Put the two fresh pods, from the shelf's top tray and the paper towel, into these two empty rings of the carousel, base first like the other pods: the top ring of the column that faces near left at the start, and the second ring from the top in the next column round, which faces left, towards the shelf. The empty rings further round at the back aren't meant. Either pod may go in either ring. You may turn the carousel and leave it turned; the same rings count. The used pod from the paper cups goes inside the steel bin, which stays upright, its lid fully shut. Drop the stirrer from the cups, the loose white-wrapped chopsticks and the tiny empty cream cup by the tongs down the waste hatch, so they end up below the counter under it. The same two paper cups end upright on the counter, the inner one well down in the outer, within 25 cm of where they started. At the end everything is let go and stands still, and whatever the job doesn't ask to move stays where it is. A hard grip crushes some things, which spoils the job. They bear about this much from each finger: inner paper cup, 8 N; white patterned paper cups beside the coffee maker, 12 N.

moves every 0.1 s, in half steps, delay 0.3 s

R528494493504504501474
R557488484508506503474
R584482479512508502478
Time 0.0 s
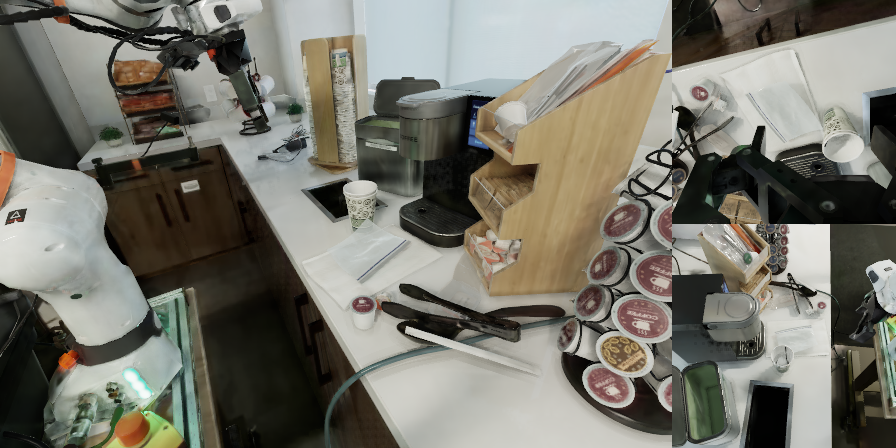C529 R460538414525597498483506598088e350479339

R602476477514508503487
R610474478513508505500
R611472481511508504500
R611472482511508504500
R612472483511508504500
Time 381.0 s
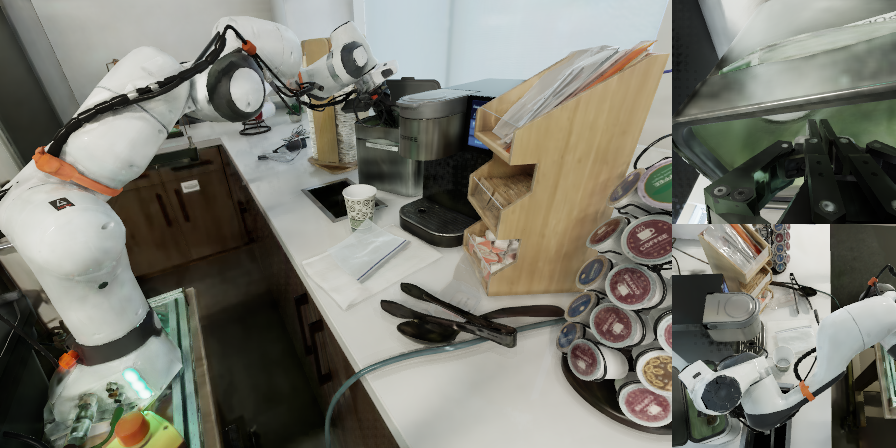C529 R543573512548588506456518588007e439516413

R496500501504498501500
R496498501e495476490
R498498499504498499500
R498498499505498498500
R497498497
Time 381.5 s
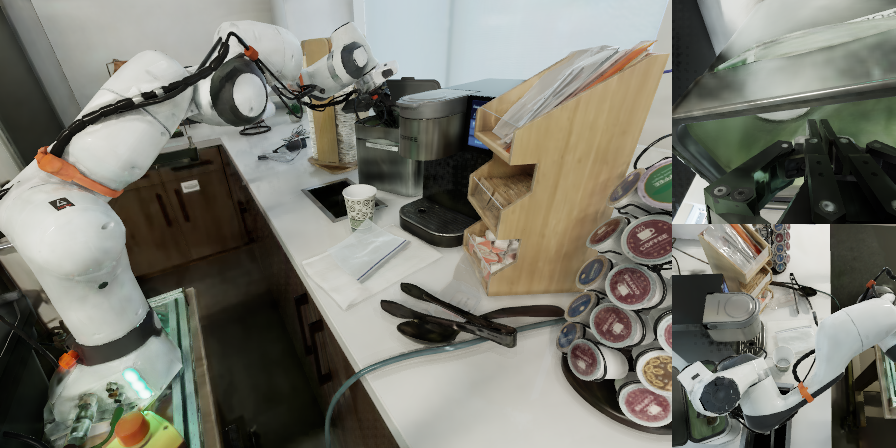C529 R543573513548588506455518588007e440518413

R496500492
R493500489497502501500
R493502489
R496504494497502503500
R497506497
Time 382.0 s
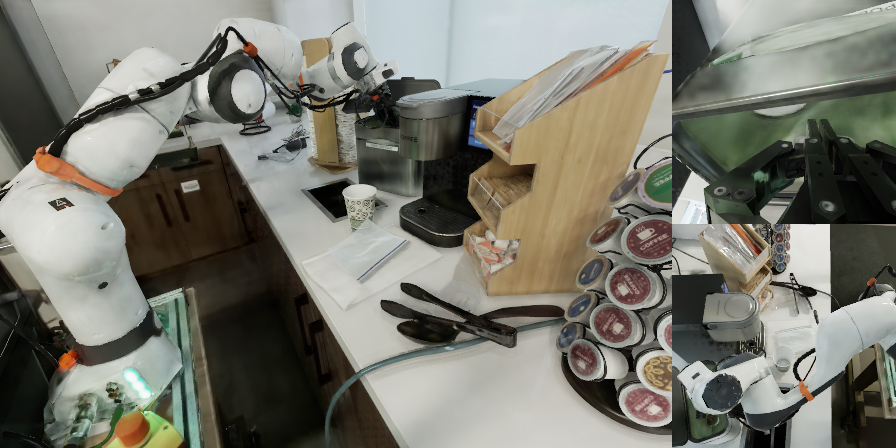C529 R543572514549587509454516587007e439516412

R499506497494502504500
R499506497494502504500
hold
R503500510501500498500
R506500513
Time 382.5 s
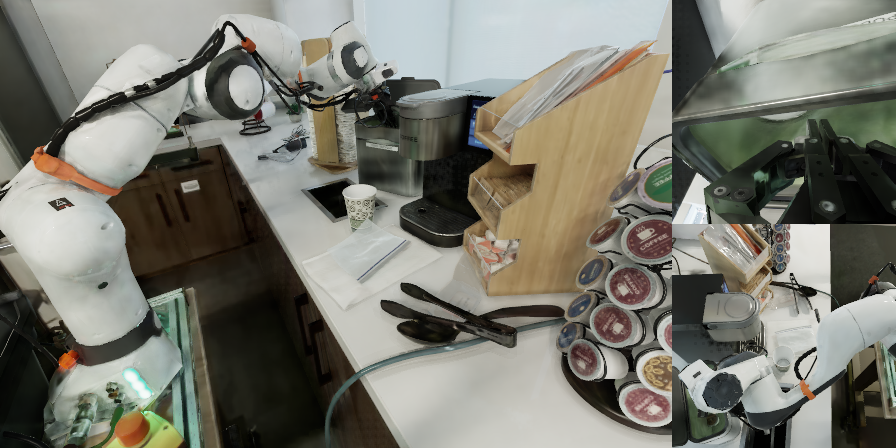C529 R543573512547588507455517587007e439515412

R507498511
R509492510504498495500
R508490507506498496500
R507490505506498494500
R506492502506500494500
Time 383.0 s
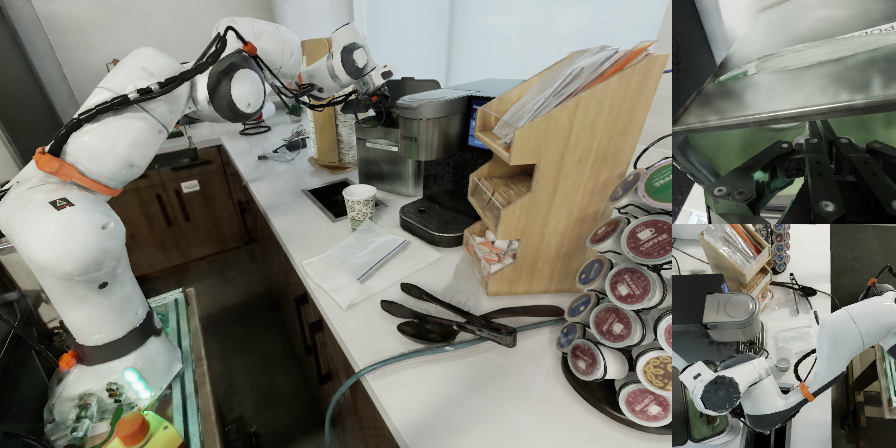C529 R542574512546588506455518588007e439516413

R503496497501500496500
R500500489
R498500489
R495500490497502501500
R495500492
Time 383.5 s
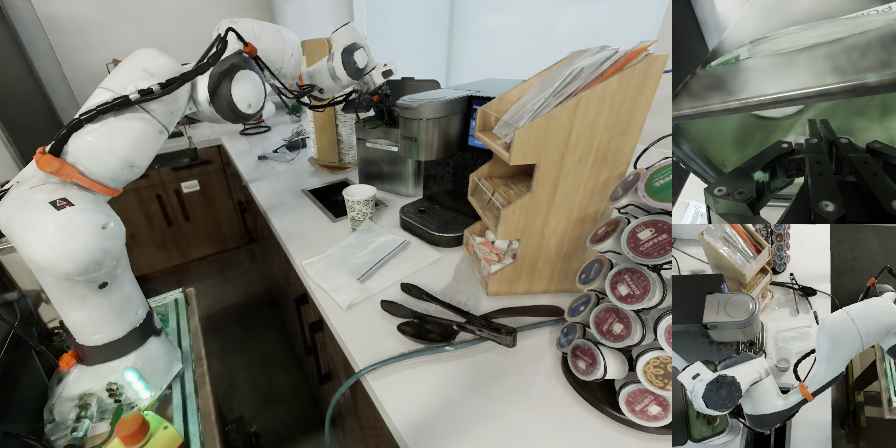C529 R543573514548587509454516587007e439517413

R496500492495502502500
R496502494494502504500
R498504495494502504500
hold
R501498504
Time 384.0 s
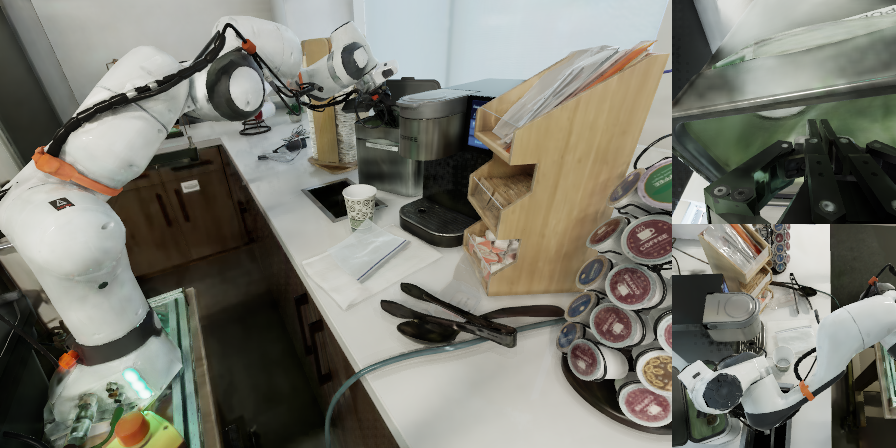C529 R543573514548587508454517587007e439516412

R501500509503498499500
R502502511e502504501
R505504510
R505500508504498495500
R508498507506498496500
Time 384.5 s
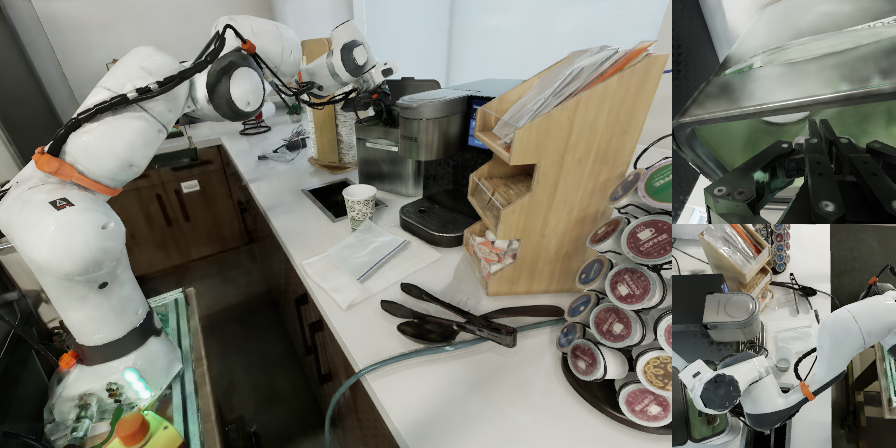C529 R542573512547588506455518588007e439516412

R506496506506500494500
hold
R499502496
R496502492
R495498490
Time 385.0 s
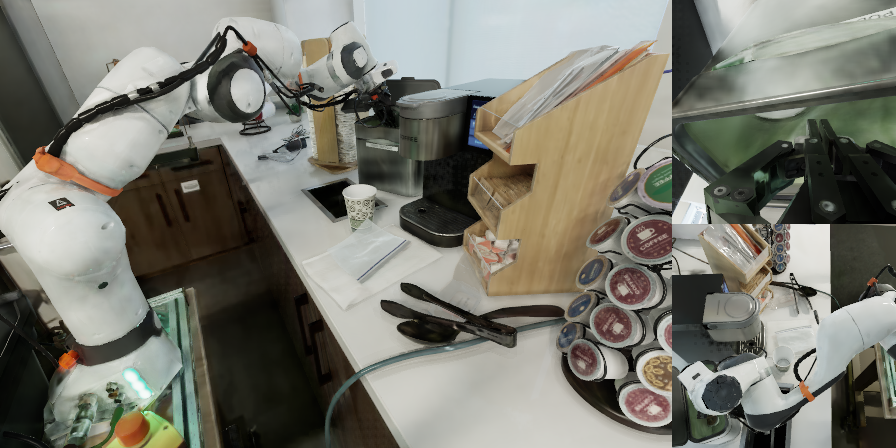C529 R543573514548587508454517587007e439516413

R495494490
R496492492
R496492492
R499496496
hold
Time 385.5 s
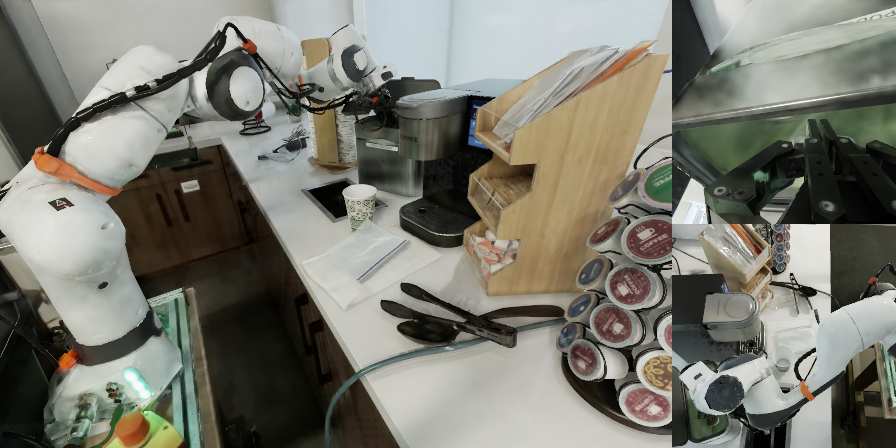C529 R543574514549587509455516588007e439515412

hold
R501504503
R501502504
R501502504
R501500504
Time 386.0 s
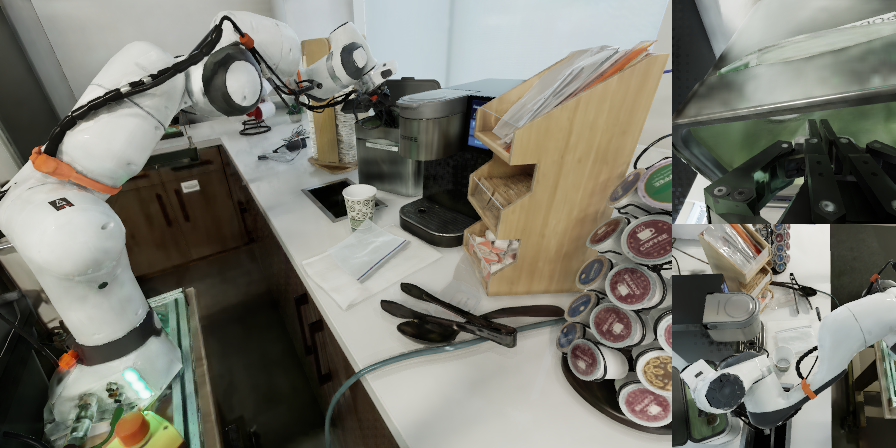C529 R543572513549587508456517588007e439513411

R501500504
R501502504
R501502504
hold
hold
R504502501
R504502501
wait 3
R501498503
R501498503
R501498503
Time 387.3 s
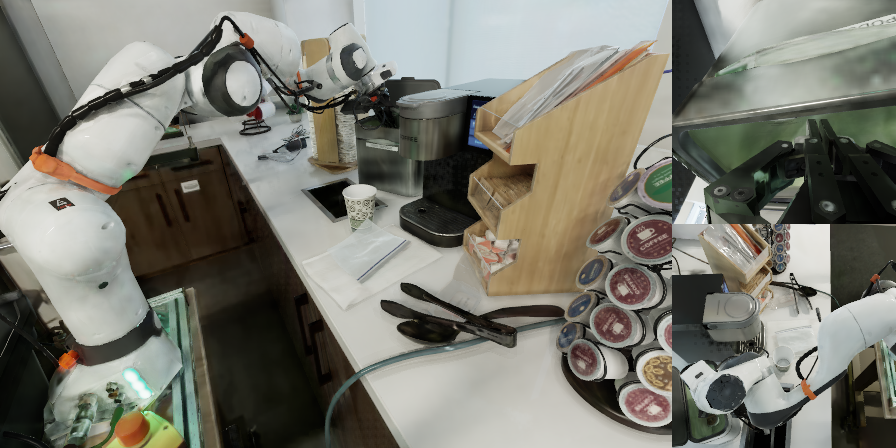C529 R543573513549587508455517588007e439513412

hold
hold
hold
hold
hold
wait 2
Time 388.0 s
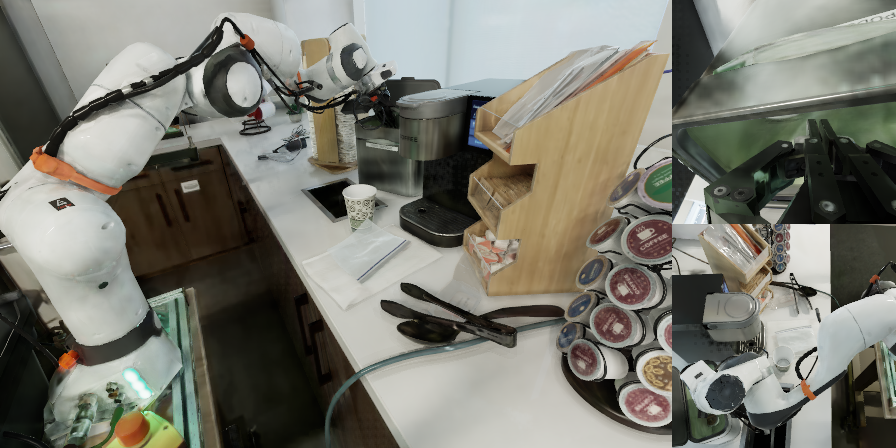C529 R543573513549587509456517588007e439514412

R501506498501498504519
R503512497502498507519
R503516497501498509516
R503520497502496511507
R500522500503494516500
R496520501505494517500
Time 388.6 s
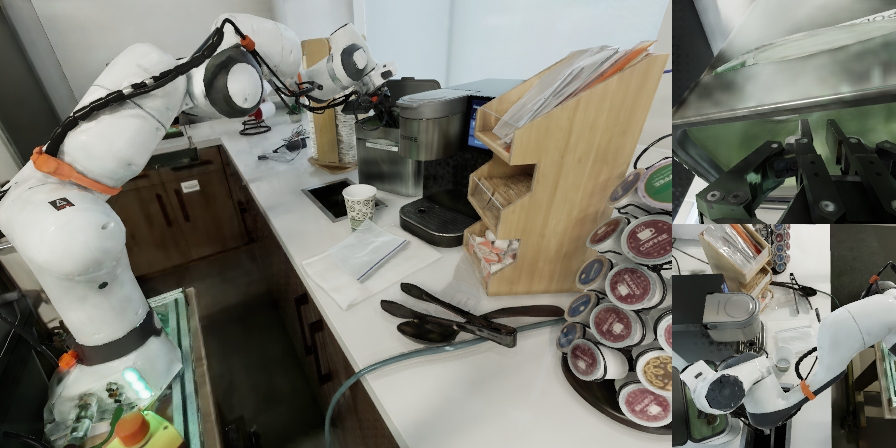C529 R543573513549587508456517588023e439514412

R496520499504494518500
R494520498504494518500
R494520498502492518500
R494520500502492518500
R494520500502492518500
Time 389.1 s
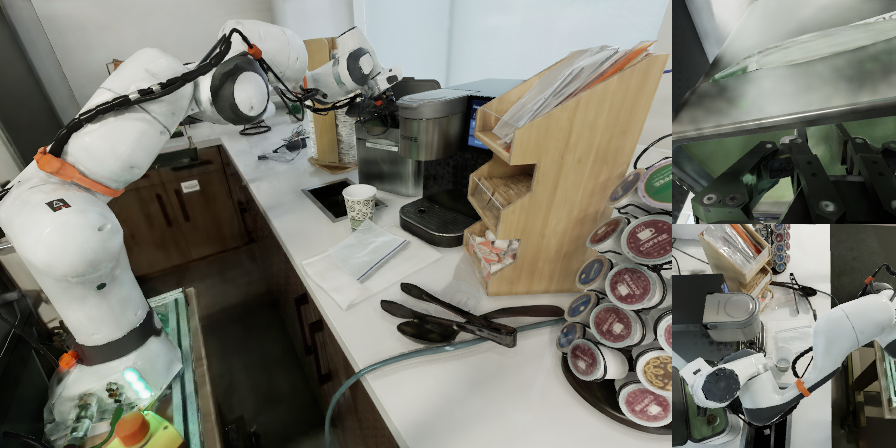C529 R545577513545588510455513588027e441517411

R493518502503492516500
R493520502503492516500
R493520502503492516500
R493518502503494514500
R493518502502494513500
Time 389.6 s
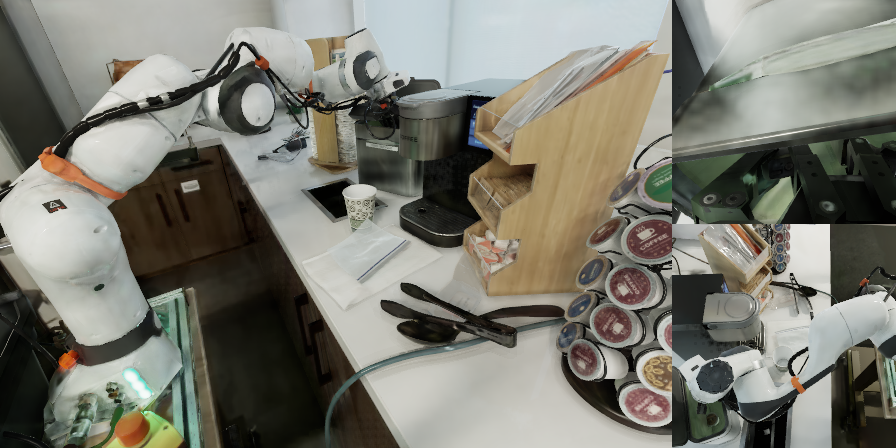C529 R546580512540591512453509588027e444521411

R493518502502494511500
R493516502502494511500
R493516502500494511500
R495516502500494511500
R495514502501494509500
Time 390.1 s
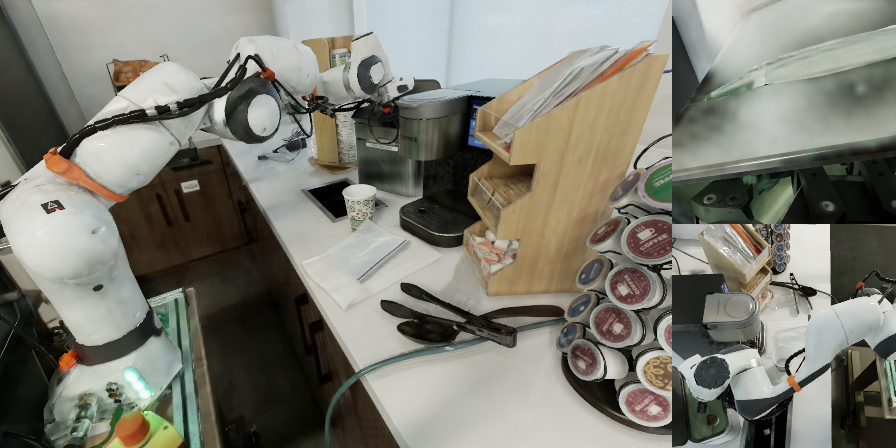C529 R547583512537592513453507588027e445525412

R494516504501494509500e508526503
R492518504501494509500
R492512504501494509500
R492512504502494507500
R492514504502494507500e504510499
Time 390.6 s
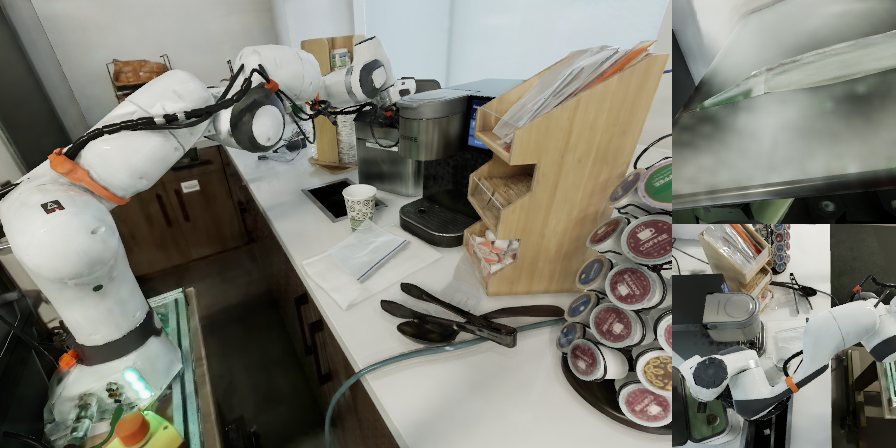C529 R547586512536593513452506588027e446529412

R490516503502494507500
R492516504502494507500
R491514507502494505500
R490514509502494505500
R490510509502494505500
